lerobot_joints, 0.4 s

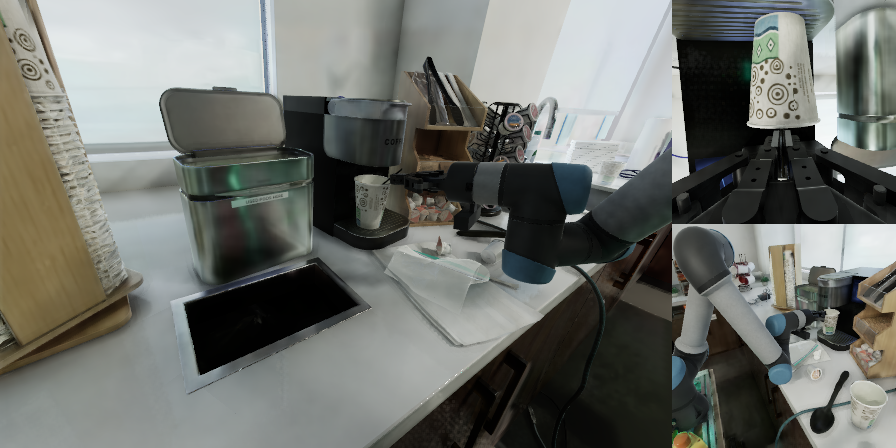R joints -203 -61 126 -233 -52 173, 649 40 173, 95 28 -16, -28 96 1, 3. Camera 264 484 324, 73 -53 -42, -57 -82 5
{"j1.pos": -202.6, "j2.pos": -61.3, "j3.pos": 125.7, "j4.pos": -232.7, "j5.pos": -51.9, "j6.pos": 172.9, "grip.pos": 3}

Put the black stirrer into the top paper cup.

{"j1.pos": -201.5, "j2.pos": -68.8, "j3.pos": 125.9, "j4.pos": -213.7, "j5.pos": -54.3, "j6.pos": 165.8, "grip.pos": 0}
